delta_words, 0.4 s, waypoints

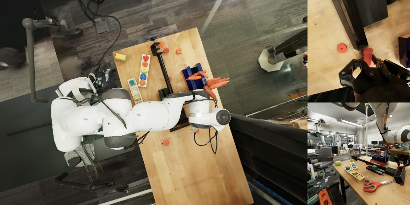R 301 1051 -16, 0 100 1, 5 -1 100, 32. Camera 1072, 0 100 6, 100 1 0

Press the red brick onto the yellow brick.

R left 15 up 71 away 3 tipaway 0 close 32
